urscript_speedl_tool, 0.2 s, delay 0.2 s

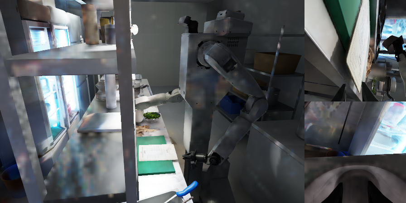R -394 638 1587, -99 13 7, 3 -33 94, 30. L 225 814 1084, -88 23 42, -20 -97 13, 19. Camera 856, 0 34 94, 100 0 0

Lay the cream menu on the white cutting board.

speedl(in_tool([0.009, -0.018, -0.007, 0.01, -0.01, -0.02]), a=5) # right
rq_move(57) # right
speedl(in_tool([-0.017, -0.011, 0.018, -0.07, -0.01, -0.07]), a=5) # left
rq_move(200) # left
